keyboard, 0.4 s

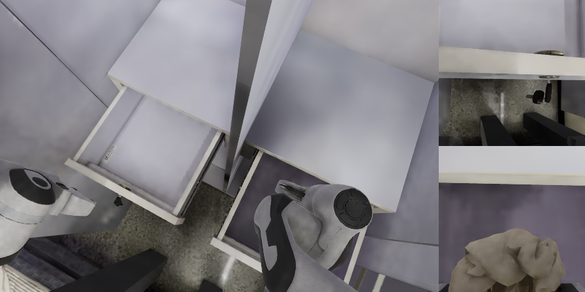R 251 729 50, 5 99 11, 90 0 -44, 59. L -406 741 63, 29 95 -8, 85 -30 -43, 77. Camera 758, 0 96 28, 100 0 0

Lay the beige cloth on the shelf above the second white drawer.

R> d20 r13 w42 x41
